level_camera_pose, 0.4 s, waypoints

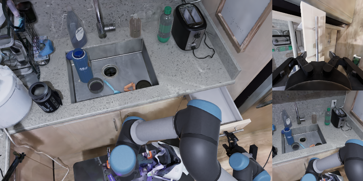R 494 1170 344, -20 57 79, 14 82 -56, 85. Camera 1251, 0 87 49, 100 0 0
R623792336480557579514582444085

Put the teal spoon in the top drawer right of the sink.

R615762356473575561540566437085
